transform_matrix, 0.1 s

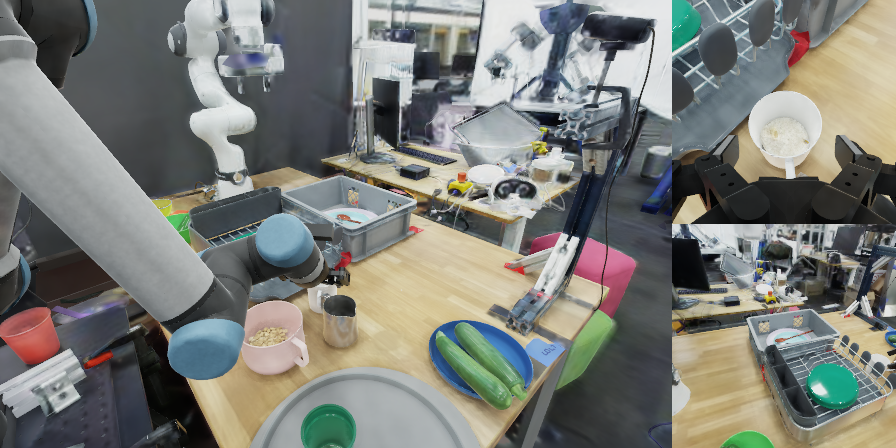R 605 -31 93, 50 44 -74, 66 -75 -1, 85. Camera 260 -535 532, 56 70 -44, 77 -64 -4
matrix: 0.565 0.656 0.501 0.605 0.486 -0.755 0.441 -0.031 0.667 -0.006 -0.745 0.093; gripper: 0.085

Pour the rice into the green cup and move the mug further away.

matrix: 0.547 0.675 0.496 0.630 0.502 -0.738 0.450 -0.008 0.669 0.003 -0.743 0.063
